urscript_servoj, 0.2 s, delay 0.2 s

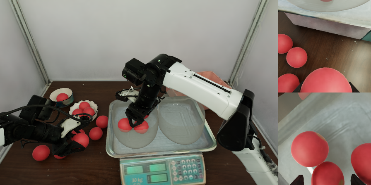R joints 54 136 145 -85 -7 -3, 280 15 165, 5 27 -96, 84 -53 -10, 65. L joints -24 62 38 -32 26 39, 218 221 113, 27 -61 -74, -93 -35 -6, 57. Camera -162 14 657, 77 -1 -64, -1 -100 0
servoj([0.9412, 2.3677, 2.5268, -1.4817, -0.1157, -0.0478]) # right
rq_move(80) # right
servoj([-0.4169, 1.0904, 0.6590, -0.5501, 0.4552, 0.6810]) # left
rq_move(103) # left

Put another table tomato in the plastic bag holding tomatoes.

servoj([0.9266, 1.9254, 2.0383, -0.9824, -0.3494, 0.3842]) # right
rq_move(39) # right
servoj([-0.5877, 0.9941, 0.7485, -0.2197, 0.5994, 0.4034]) # left
rq_move(108) # left
